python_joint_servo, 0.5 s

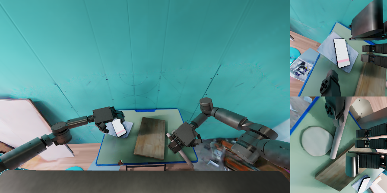R joints -51 82 -136 40 107 -98 50, 329 -219 69, 4 2 -100, 13 -99 -1, 47, tips -59 -63 139, -71 -119 138, -46 -135 136, -5 -90 64. L joints -115 -46 -41 87 -143 -31 -66, 445 221 122, -5 3 -100, 80 -60 -6, 91, tips -59 64 141, -78 163 130, -58 192 129, -11 105 33. Torso joints 45. Base. Camera 55 -2 725, 75 0 -66, 0 -100 0
right.servo_j([-0.891, 1.437, -2.366, 0.694, 1.874, -1.712, 0.878])
right.gripper.move(0.047)
right.move_thumb(-0.059, -0.063, 0.139)
right.move_index(-0.071, -0.119, 0.138)
right.move_middle(-0.046, -0.135, 0.136)
right.move_ring(-0.005, -0.090, 0.064)
left.servo_j([-2.007, -0.799, -0.724, 1.513, -2.502, -0.534, -1.156])
left.gripper.move(0.091)
left.move_thumb(-0.059, 0.064, 0.141)
left.move_index(-0.078, 0.163, 0.130)
left.move_middle(-0.058, 0.192, 0.129)
left.move_ring(-0.011, 0.105, 0.033)
torso.move(0.045)
base.move(0.000, 0.000, 0.000)

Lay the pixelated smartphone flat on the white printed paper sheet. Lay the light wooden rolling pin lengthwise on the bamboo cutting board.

right.servo_j([-0.889, 1.416, -2.400, 0.720, 1.911, -1.698, 0.887])
right.gripper.move(0.050)
left.servo_j([-2.031, -0.782, -0.705, 1.541, -2.501, -0.515, -1.185])
left.gripper.move(0.092)
left.move_middle(-0.057, 0.192, 0.129)
left.move_ring(-0.011, 0.105, 0.032)
torso.move(0.036)
